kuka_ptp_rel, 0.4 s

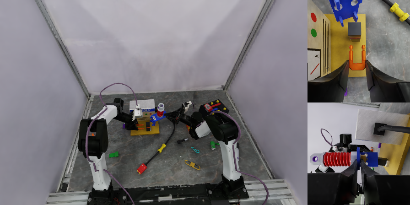R joints 17 130 53 83 -39 88, 429 -34 130, 55 83 11, 13 4 -99, 6. L joints -5 115 84 -52 49 80, 386 161 78, 0 -77 -64, -100 -2 2, 38. Camera -123 67 893, 65 -2 -76, -5 -100 -2

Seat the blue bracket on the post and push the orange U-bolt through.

R: PTP_REL {A1 0.04, A2 0.58, A3 0.49, A4 0.16, A5 -0.01, A6 0.29}
R: GRIP(0.0)
L: PTP_REL {A1 0.00, A2 0.19, A3 0.00, A4 0.00, A5 0.00, A6 -0.02}
L: GRIP(0.0)
